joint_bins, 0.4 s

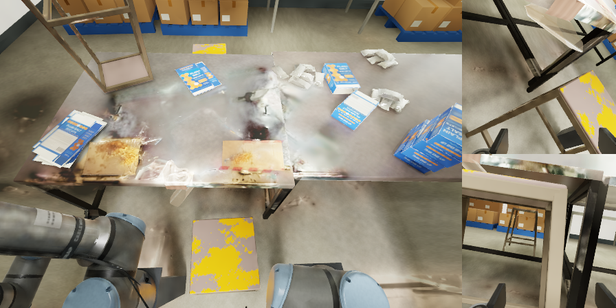R joints 83 -176 -104 -82 80 171, -65 -118 391, 100 4 3, 4 -99 15, 88. L joints -2 -118 -147 -62 71 119, 224 369 602, 29 -81 -51, -49 -59 64, 87. Camera 66 0 1428, 52 -2 -86, -2 -100 1

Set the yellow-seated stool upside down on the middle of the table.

129 126 129 128 130 131 255 128 128 128 128 128 128 253
